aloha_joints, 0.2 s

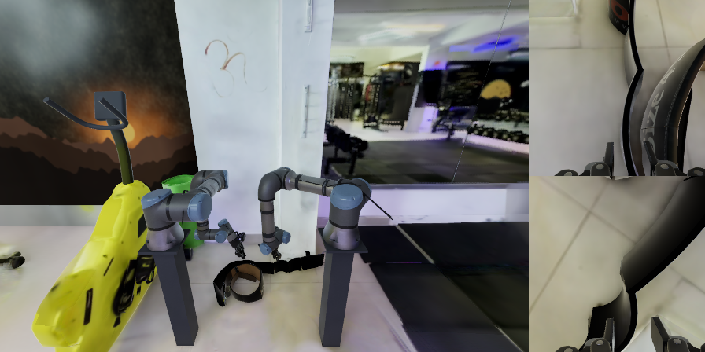R joints -39 -183 -89 -2 79 -75, 451 -118 130, 11 -17 -98, 81 59 -2, 36. L joints -91 -185 -88 -4 63 -267, 472 121 134, -11 -46 -88, -99 7 9, 28. Camera -740 -78 1212, 94 2 -34, 2 -100 -2
[-1.589, -3.234, -1.527, -0.071, 1.092, -4.664, 0.32, -0.679, -3.190, -1.560, -0.030, 1.379, -1.308, 0.41]

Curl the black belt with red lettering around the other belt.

[-1.604, -3.276, -1.494, -0.036, 1.087, -4.720, 0.32, -0.687, -3.226, -1.511, -0.041, 1.379, -1.317, 0.41]
